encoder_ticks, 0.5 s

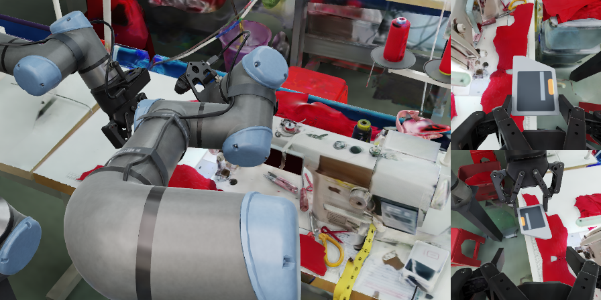R joints -51 -93 -109 -49 123 -57, 421 50 282, -13 59 -79, 98 19 -1, 87. L joints -72 -71 -130 -67 60 86, 399 161 210, 17 -46 -87, -94 -35 1, 68. Camera -138 -634 1032, 53 53 -66, 71 -70 0
1469,995,804,1490,3447,1402,87,1233,1237,568,1281,2734,3031,68

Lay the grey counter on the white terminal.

1489,928,865,1450,3473,1303,87,1231,1237,570,1279,2734,3037,40
